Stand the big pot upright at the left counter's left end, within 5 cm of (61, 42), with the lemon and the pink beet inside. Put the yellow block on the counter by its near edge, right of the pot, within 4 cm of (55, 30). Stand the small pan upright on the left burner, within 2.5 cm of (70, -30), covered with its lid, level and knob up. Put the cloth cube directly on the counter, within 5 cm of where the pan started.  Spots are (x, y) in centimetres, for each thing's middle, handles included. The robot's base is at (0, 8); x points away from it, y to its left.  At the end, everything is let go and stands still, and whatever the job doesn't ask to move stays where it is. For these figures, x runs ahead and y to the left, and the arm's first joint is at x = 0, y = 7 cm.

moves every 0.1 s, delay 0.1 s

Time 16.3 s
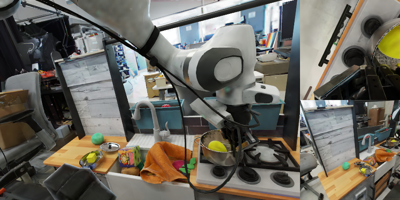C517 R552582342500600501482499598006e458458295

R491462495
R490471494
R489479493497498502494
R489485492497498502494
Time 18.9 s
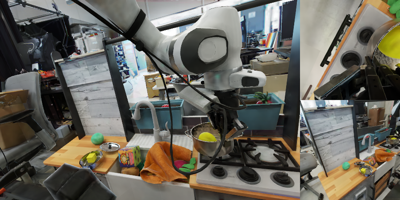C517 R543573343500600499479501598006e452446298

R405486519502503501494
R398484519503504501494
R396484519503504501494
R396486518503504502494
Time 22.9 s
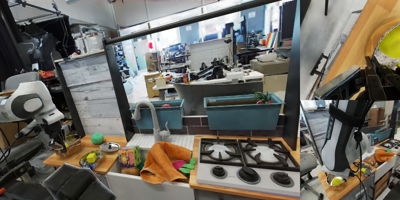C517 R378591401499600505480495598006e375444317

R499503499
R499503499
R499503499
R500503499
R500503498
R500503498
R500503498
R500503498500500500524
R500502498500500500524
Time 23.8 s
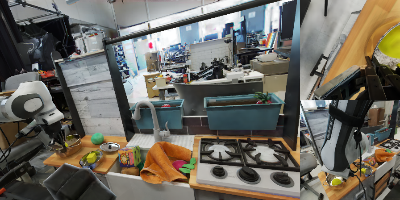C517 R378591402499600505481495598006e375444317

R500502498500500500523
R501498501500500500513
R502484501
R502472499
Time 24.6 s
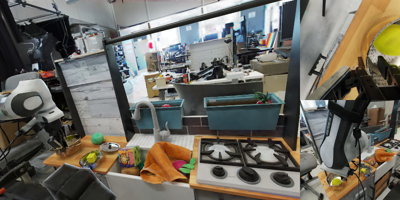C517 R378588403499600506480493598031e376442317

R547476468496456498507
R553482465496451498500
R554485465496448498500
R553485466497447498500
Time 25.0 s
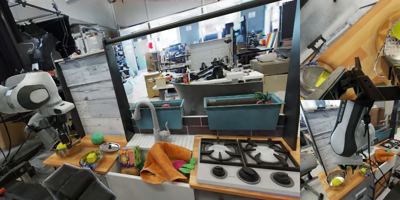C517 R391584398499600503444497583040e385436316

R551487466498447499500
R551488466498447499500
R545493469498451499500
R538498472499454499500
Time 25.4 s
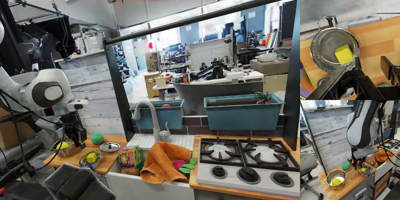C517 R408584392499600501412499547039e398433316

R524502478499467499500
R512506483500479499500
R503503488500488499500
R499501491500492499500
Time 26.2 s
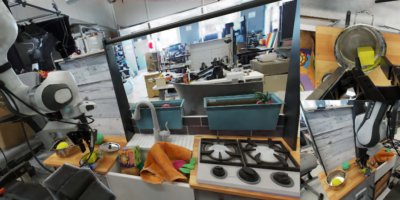C517 R416587387499600500402499518039e406433315

R502496494500496499500
R502496494
R501495496
R501494497
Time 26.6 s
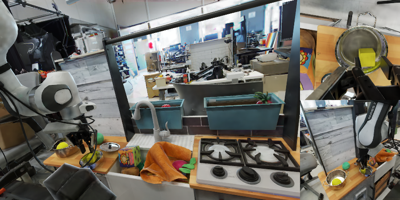C517 R416588386500600500401500514039e406433315

R501494498
R500496499
R500498499
hold
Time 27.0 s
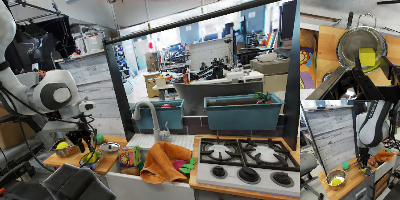C517 R416586385500600500401500514039e406432314

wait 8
R500510501
R500519501
R500529502
R500537503
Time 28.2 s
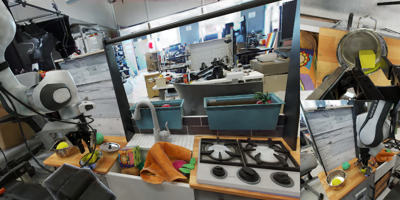C517 R416587384500600499401500514039e406432315

R501534507
R501529509
R501520510
R501512511
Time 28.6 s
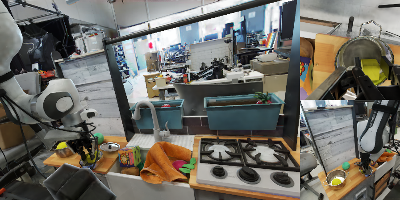C517 R416595383500600498401500514039e407437317

R501508510
R501506509
R501505508
R501506507
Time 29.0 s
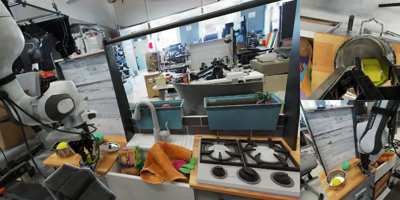C517 R416596383500600498401500514039e407439318

R501506506502501500460
R501506505501501500460
R500504503500501500464
R500503501500501500471
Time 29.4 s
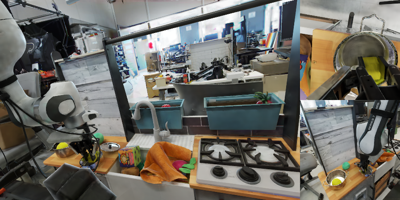C517 R416597385500600500401500514029e407440318

R499494495500501500471
R498486489500501500471
R498473489
R498460489
R498456490
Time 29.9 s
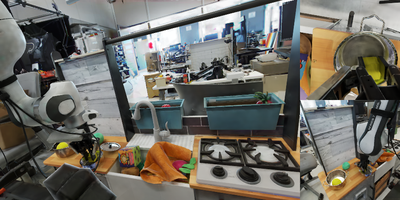C517 R416596385500600500401500514029e407439318

R498457489
R498468486
R497478484497500500490
R497485484497500500490
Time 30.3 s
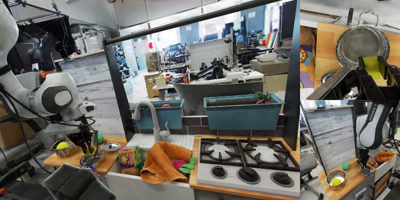C517 R417588387500600502401500514029e406434315

R498488485497500500490
R498488487497500500490
R498488488
R498488490
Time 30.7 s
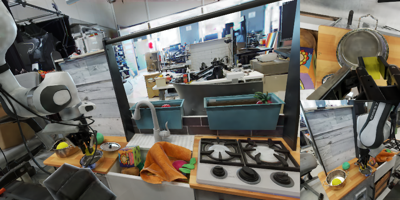C517 R416588385500600501401500514029e406432315

R499490493
R499494496
R499498498
hold
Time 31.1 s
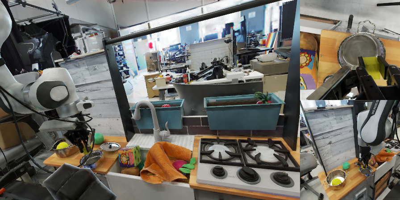C517 R416584383500600500401500514029e406429313

R500503501
R501503502
R501503502
R501503503
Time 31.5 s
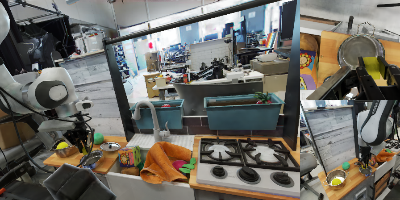C517 R416584382500600499401500514029e405429313

R500503503
R500503503
R500503503
R500503503
R490503506
R479503510
R459505517
R443506522500499500490
R445519521
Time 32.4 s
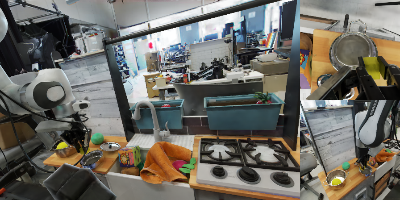C517 R410584385500600500401500514029e402430314

R453531519
R474538512
R491541506
R502535504
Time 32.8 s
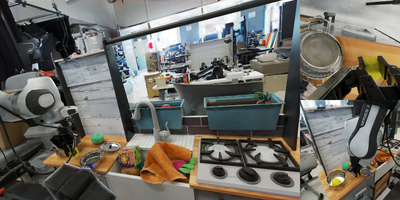C517 R395589388500600500401500512029e395435317

R505527504
R503516506
R501508506
R501506506502500501514
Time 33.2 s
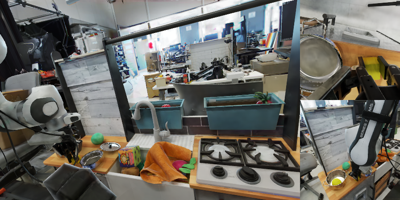C517 R396598388501600498401501513029e395441319

R501506505502500501513
R501506504502500501513
R501505504502500501506
R501494501
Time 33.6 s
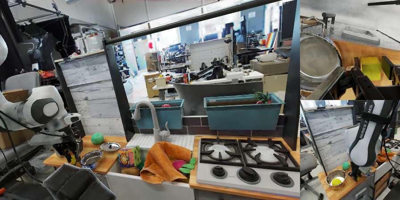C517 R396599388501600499401501513042e395442320

R501481498
R505466492500501501500
R509454486500503501500
R524452467499507501508
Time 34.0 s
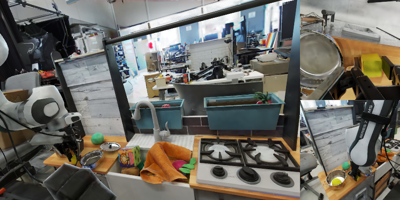C517 R396597390501600501401501514042e395441319

R537455450498512501508
R544466438498515501506
R545475435499517501500
R531487447499512501500
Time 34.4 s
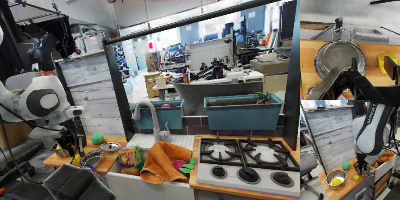C517 R407589381500600500403500526050e399432315

R517495460499508501500
R503495476500503500500
R496493486
R494491491
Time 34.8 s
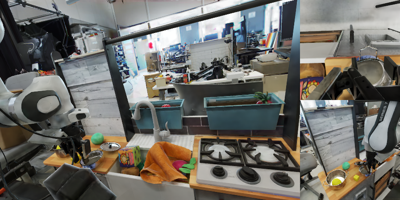C517 R415589371500600500406501533050e403429313

R494491492
R494491493
R494491493
R496492495
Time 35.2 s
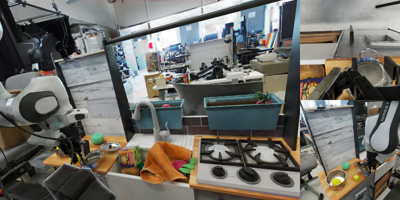C517 R414589370501600500406501533050e403428313

R498494497
R500497498
hold
hold
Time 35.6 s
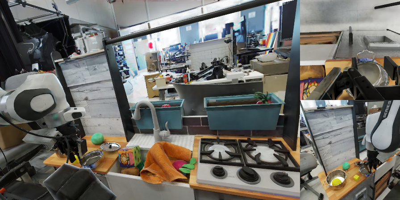C517 R413587369500600500406500533050e403426311

R501502501
R501502501
R501502502
R501502502
R501502502
R501502502
R501502502
R501502502
R501511502500499500500
R502520502500497500500
R502530502
R502537502
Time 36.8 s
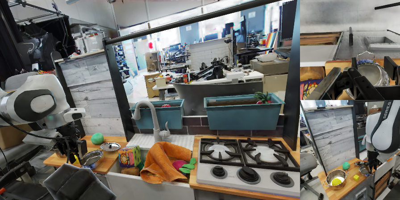C517 R413588369500600500406501534050e403427312

R501534503
R501528504
R500518505
R500510505
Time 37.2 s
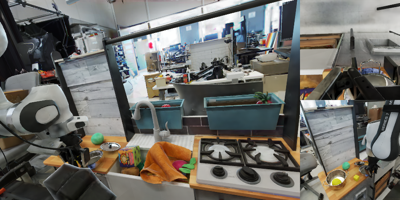C517 R413596368501600499406501533050e403433315

R500505505
R500503504
R500503503
R500503502
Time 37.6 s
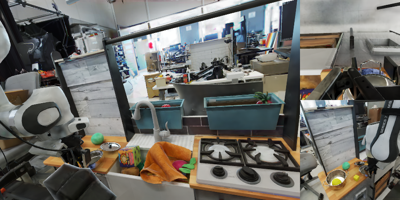C517 R413598369501600500406501533050e403435316

R501503501500498501460
R501503500500499501460
R500502500500500500460
R500500500500500500464
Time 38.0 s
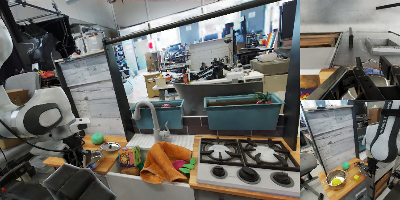C517 R413598369500600500405500532036e404435317

R496500491500500500465
R492499483500500500465
R488498478500500500465
R485497473
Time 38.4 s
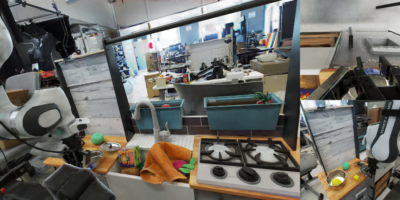C517 R413599369500600501405499531035e405436317

R485489473
R486480474
R490464480
R494450486
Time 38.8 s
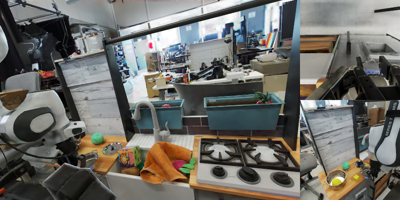C517 R410599364499600501405499530035e404434316

R497448490
R498452489498502499490
R499465487497502499490
R499476486497502499490
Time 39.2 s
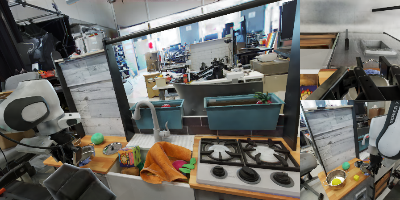C517 R409589365499600502404498529035e403427312

R499484486497502499490
R499489486497503499490
R499490488497503499490
R500489489497503499490
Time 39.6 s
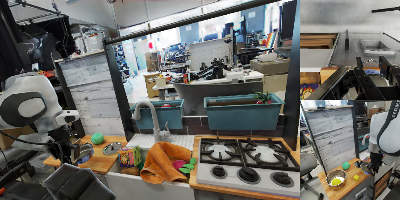C517 R409587364499600502404498529035e403424310

R499489492498502499490
R499490495
R499494497
R500498498
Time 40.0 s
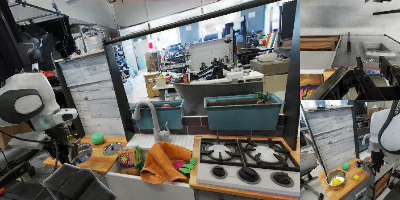C517 R409585362500600500405500530035e401422309

hold
R501503500
R500503501
R500503502
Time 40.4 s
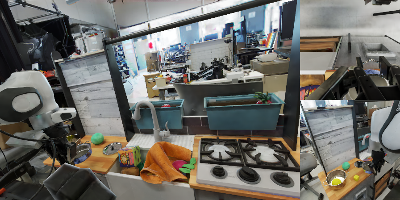C517 R409583361500600499405500531035e401420308

R500503502
R500503502
R500503502
R500503502
R500503502
R510502500500501500490
R520501498
R542498493500504500490
R561496488500505500490
R579494484501507500490
R587491482501507501490
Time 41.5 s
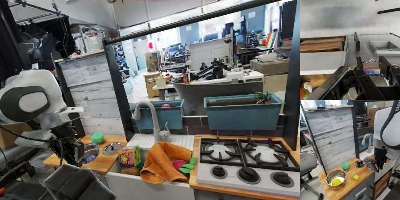C517 R420584359500600499407501536035e406421307

R590489483501507501490
R589488486501507501490
R587487490500507501490
R585488494500507501490
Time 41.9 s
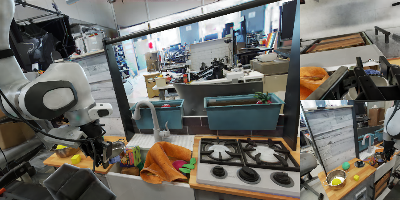C517 R448583353501600500411501545035e421421303

R586489498500507501490
R587492500500507501490
R588496503500507501490
R590500505500507501490
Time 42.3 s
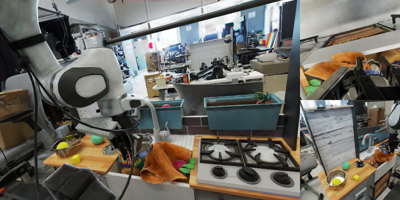C517 R474578350500600500416501554035e432422298

R591504509500507501490
R592506512500507501490
R592508516500507501490
R593509518500507501490
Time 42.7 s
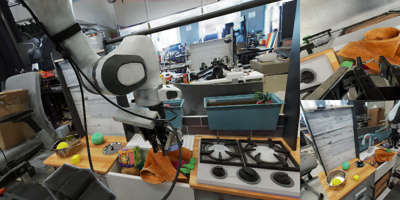C517 R500577351500600500421500561035e441428296

R593511521500507500490
R593512522500507500490
R580522521500505500490
R569531519500504500490
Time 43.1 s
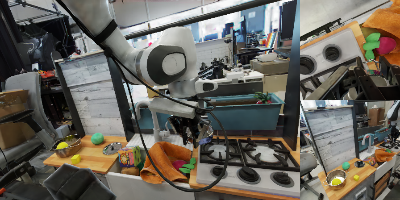C517 R525577354500600500426500568035e450441296

R546538514
R528541509
R515535506
R508527503
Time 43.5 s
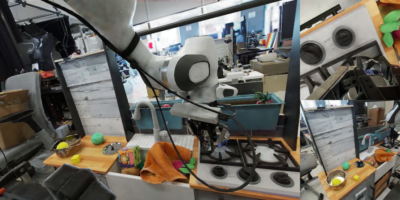C517 R537586357499600500428500570035e456456297

R507515502
R507506502
R508501502
R507500501
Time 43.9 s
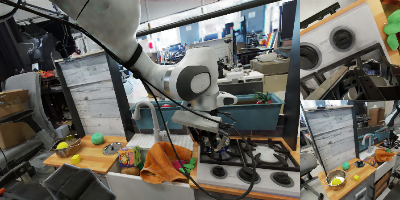C517 R537591357499600499428500569035e457462298

R505501499500501500517
R503501498500501500517
R502501498500501500517
R500500499500501500510
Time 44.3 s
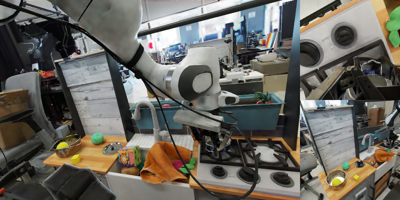C517 R539591358500600500428500569046e457463297

R497489498
R494479497
R484472501
R474468504499502501500
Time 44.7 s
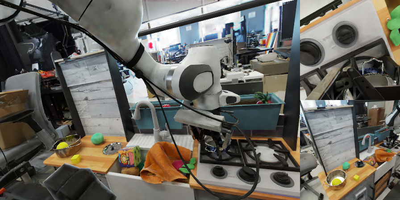C517 R539590358500600500428500570052e457462297

R450477511499504501513
R430487518499505501513
R421502519499506500511
R420511518499507500500
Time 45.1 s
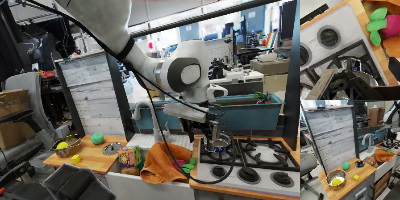C517 R529586364499600501431499572065e453456300

R441515508499505499500
R462514499499503499500
R483506492
R496500489
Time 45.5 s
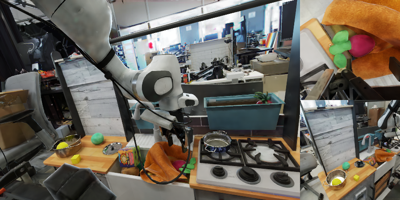C517 R511592370498600499434499575065e447454305

R500496491
R499496493
R497496495
R496496496
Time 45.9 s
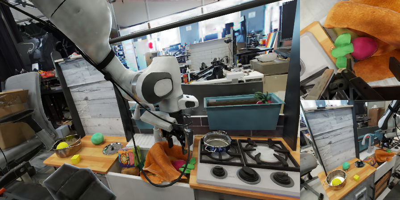C517 R512592369498600499434500576065e446454306

R495496495
R494496495
R495496496
R496497498
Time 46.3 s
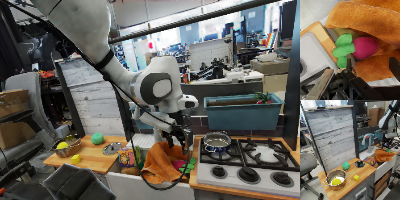C517 R512592368500600500435500576065e446452305

R497498499
hold
hold
R501502501
